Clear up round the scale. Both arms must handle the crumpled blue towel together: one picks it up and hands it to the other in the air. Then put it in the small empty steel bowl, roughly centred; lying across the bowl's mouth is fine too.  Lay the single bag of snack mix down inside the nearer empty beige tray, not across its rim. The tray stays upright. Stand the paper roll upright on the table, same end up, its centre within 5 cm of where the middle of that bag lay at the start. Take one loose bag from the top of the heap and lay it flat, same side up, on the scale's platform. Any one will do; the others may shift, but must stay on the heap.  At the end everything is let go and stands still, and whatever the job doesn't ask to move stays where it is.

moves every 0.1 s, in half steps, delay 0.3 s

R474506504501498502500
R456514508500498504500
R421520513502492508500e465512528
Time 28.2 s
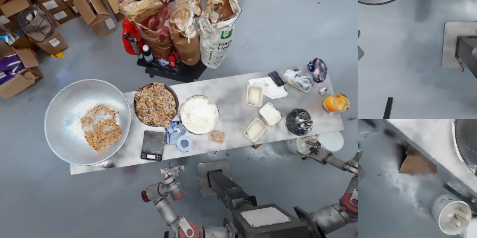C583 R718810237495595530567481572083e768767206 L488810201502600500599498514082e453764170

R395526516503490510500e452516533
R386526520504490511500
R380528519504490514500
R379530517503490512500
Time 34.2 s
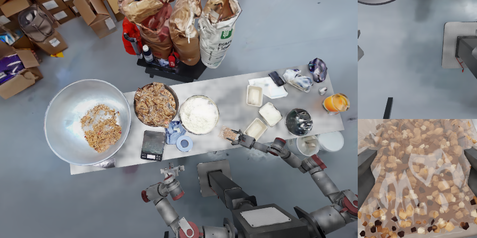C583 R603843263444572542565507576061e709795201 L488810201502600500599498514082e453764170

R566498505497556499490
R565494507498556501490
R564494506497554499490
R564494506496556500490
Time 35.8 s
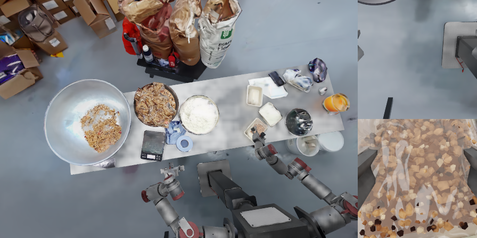C583 R660845270539579548568510428060e679787195 L488810201502600500599498514082e453764170

hold
hold
hold
hold
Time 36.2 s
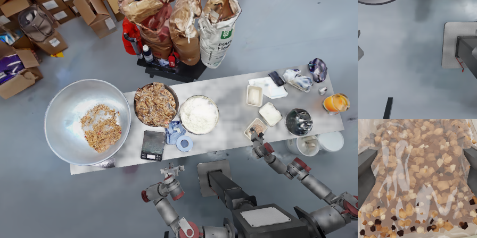C583 R659849269539579548569509428060e679786195 L488810201502600500599498514082e453764170

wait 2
R498508504510502501490 L507502524503504501500
R497514507522502501490 L515504545507506500500
R497530502516498500490 L526506573513510502494e505480520
R498544497 L533508597515514502494e509474527
R501546497 L536508609518514503491
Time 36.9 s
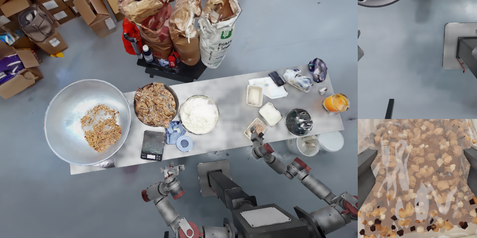C583 R660851271540574554567517428060e679788194 L491811208502600504599497510082e455763172

R499542498 L535508612520512502494
R499522498500500500514 L538508606520514502492
R499504498500500500512e504498511 L537508599517514501495
R500502500500500500509e506498513 L528506574513510502495
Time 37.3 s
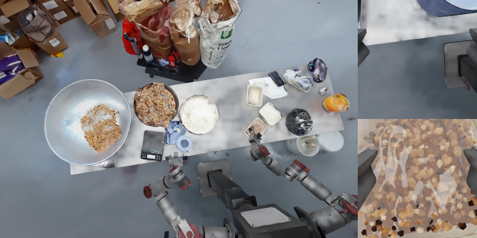C583 R660859271539573556568518429059e680790192 L497813228502599515600498500073e458761177

L520502553508506502500
L508500525
L504500507
hold
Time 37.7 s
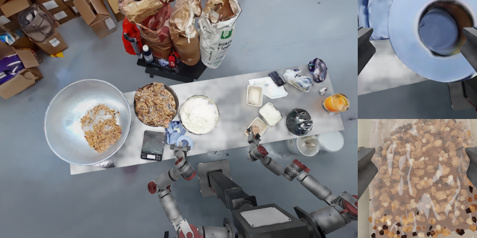C583 R659860271539573556568518429068e680790193 L503815245502597524600500492067e464761182

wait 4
R497474495 L485518490
R494450490 L472534482
R490430487 L475546485
R489420486 L484548496
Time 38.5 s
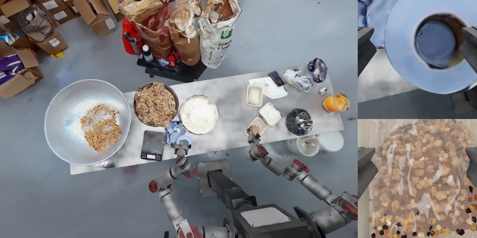C583 R659858270539573556568518429068e680789193 L503815245502597526600500491067e464762182

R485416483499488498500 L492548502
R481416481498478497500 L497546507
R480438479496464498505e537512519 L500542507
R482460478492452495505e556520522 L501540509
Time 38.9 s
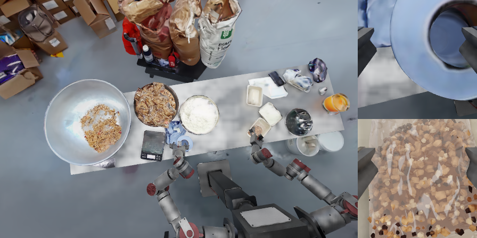C583 R655839267536573558573516434068e682789195 L499826244502597526600500492067e461766177

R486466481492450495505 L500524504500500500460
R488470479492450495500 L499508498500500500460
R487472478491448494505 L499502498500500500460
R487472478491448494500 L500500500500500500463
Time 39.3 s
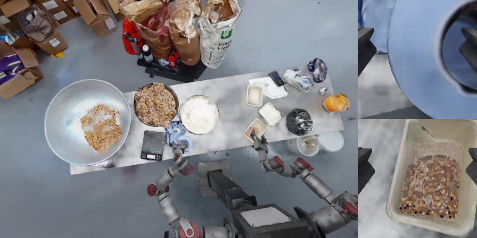C583 R651830262520575563590511458073e689791198 L499832246502597525600500492055e461768176

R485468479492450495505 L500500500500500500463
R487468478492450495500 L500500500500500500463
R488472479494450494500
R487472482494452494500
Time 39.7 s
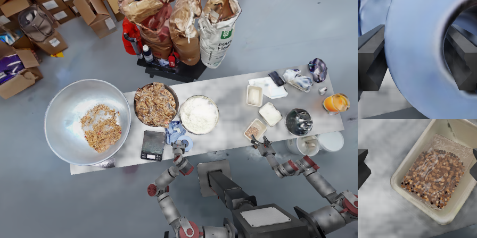C583 R647823256496579562600504502078e699792203 L499832246502597525600500492038e461768175

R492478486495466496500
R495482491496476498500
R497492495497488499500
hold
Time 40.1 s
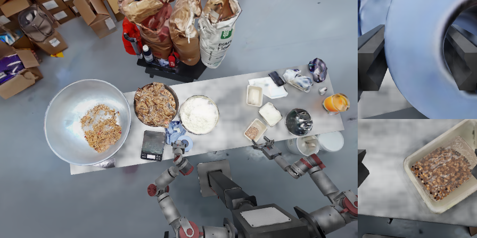C583 R644818253481581555595501531079e704791206 L499832246502597525600500492038e461768175

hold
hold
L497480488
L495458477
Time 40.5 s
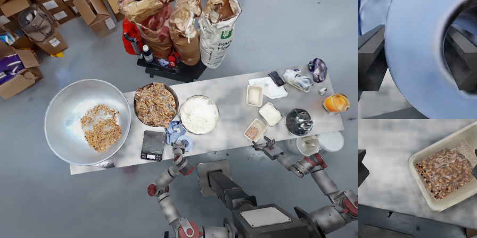C583 R644817252479582553593501536079e706790208 L499832246502597525600500492038e461768175

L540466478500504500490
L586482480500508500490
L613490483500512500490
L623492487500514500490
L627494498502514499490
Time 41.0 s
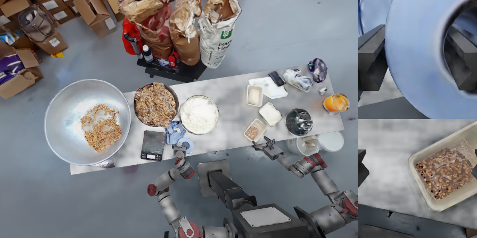C583 R644817252478582553593501536079e706790208 L509827240502597524599501489038e467767179

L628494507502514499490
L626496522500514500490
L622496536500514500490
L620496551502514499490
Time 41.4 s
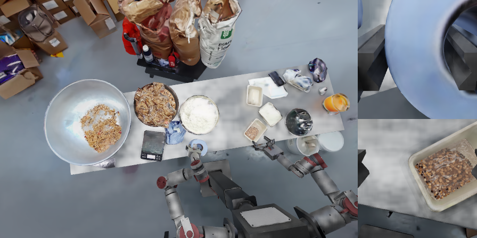C583 R644817252478582553593501536079e706790208 L532826239504597524598501481038e480768188

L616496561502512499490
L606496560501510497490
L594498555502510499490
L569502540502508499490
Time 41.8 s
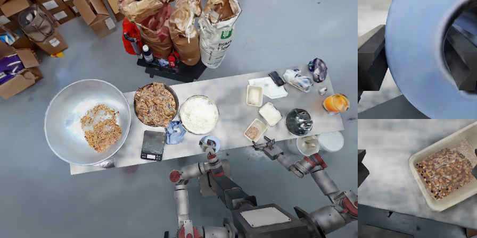C583 R644817252478582553593501536079e706790208 L555827249506597524596501472038e499763196

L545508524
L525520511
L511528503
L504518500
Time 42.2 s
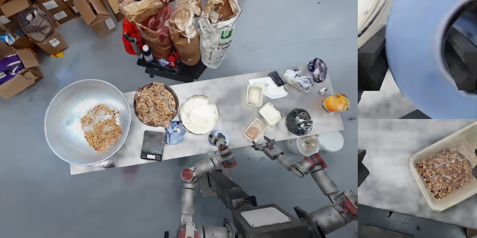C583 R644817252478582553593501536079e706790208 L570828258508597524595500468037e513758198

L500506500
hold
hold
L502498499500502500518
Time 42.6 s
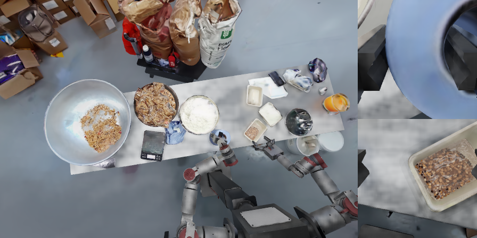C583 R644817252478582553593501536079e706790208 L571832259508597524594500467037e516758198

L502500499500502500518
L500500500500500500516
hold
hold
